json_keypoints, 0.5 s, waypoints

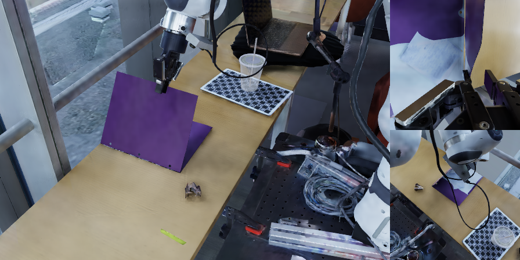R 666 -58 199, 5 50 -87, -1 87 50, 24. Camera 118 752 826, 37 -69 -63, -88 -48 0
{"arm": {"points": [660.6, -118.0, 302.4, 666.3, -77.2, 187.6, 665.6, -39.1, 209.5]}}

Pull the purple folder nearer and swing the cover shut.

{"arm": {"points": [650.5, -224.2, 189.2, 669.5, -157.6, 86.7, 669.0, -117.0, 130.3]}}
